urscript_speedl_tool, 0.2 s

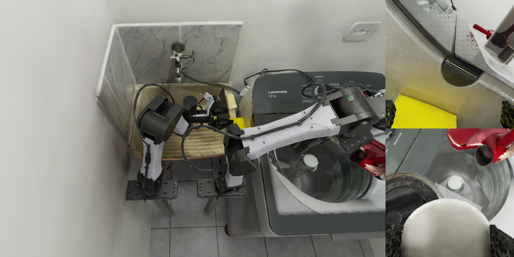R 440 535 276, 51 81 29, 45 3 -89, 71. L 162 767 466, 99 7 7, 9 -43 -90, 90. Camera 1088, 1 88 47, 100 -1 0

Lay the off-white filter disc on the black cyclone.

speedl(in_tool([-0.016, -0.065, 0.014, 0.02, -0.05, 0.09]), a=5) # right
rq_move(115) # right
speedl(in_tool([0.000, 0.000, 0.000, 0.00, 0.00, 0.00]), a=5) # left
rq_move(10) # left
